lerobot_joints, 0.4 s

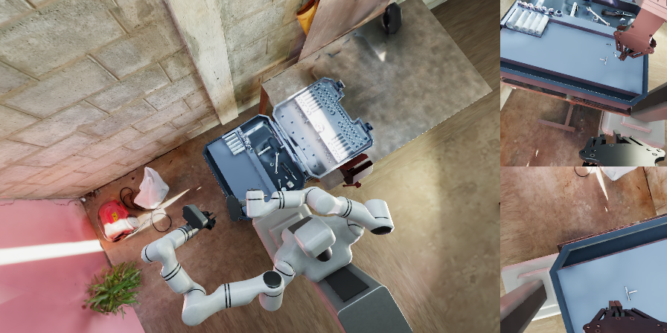R joints 129 107 -138 -21 -73 -96 168, 291 127 86, 1 1 -100, 96 -27 1, 3. L joints -43 -42 108 60 62 105 -109, 314 325 128, 1 -41 -91, -97 -24 10, 19. Camera 320 122 1086, 11 -6 -99, -51 -86 0
{"right_j1.pos": 129.4, "right_j2.pos": 106.8, "right_j3.pos": -137.6, "right_j4.pos": -21.0, "right_j5.pos": -73.0, "right_j6.pos": -95.9, "right_j7.pos": 168.4, "right_grip.pos": 5, "left_j1.pos": -42.9, "left_j2.pos": -41.6, "left_j3.pos": 107.8, "left_j4.pos": 59.6, "left_j5.pos": 61.6, "left_j6.pos": 104.7, "left_j7.pos": -108.8, "left_grip.pos": 31}

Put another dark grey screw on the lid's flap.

{"right_j1.pos": 126.6, "right_j2.pos": 103.9, "right_j3.pos": -138.5, "right_j4.pos": -24.2, "right_j5.pos": -72.0, "right_j6.pos": -94.9, "right_j7.pos": 170.7, "right_grip.pos": 0, "left_j1.pos": -42.9, "left_j2.pos": -41.6, "left_j3.pos": 107.8, "left_j4.pos": 59.6, "left_j5.pos": 61.6, "left_j6.pos": 104.7, "left_j7.pos": -108.8, "left_grip.pos": 31}
